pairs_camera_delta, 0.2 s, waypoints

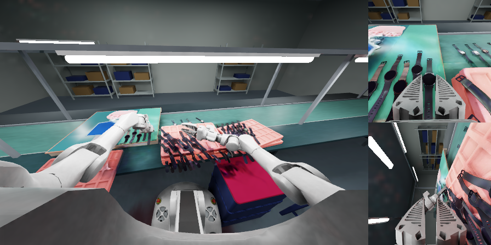R -6 33 742, -89 -26 38, -1 84 55, 37. L -307 79 932, -11 26 96, 99 -8 14, 42. Base. Camera 669, 1 -84 -55

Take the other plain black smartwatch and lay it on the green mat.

R: position x=+0 y=+0 z=+0 rotation rx=+0.0 ry=+0.0 rz=-0.1 grip=+2 | L: position x=+0 y=+4 z=+3 grip=-12 | base forward=+0 left=+0 turn_left=+0.0
